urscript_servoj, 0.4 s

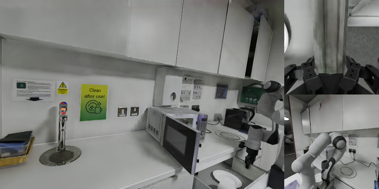R joints -59 43 28 -158 -132 155 52, 210 -7 -106, 0 0 -100, 0 -100 0, 63. Camera -194 1327 489, 84 -53 -10, -52 -85 10
servoj([-1.0349, 0.7482, 0.4831, -2.7545, -2.2997, 2.7031, 0.8991])
rq_move(66)

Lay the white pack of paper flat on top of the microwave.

servoj([-1.0136, 0.7409, 0.4754, -2.7536, -2.2983, 2.7122, 0.9118])
rq_move(240)
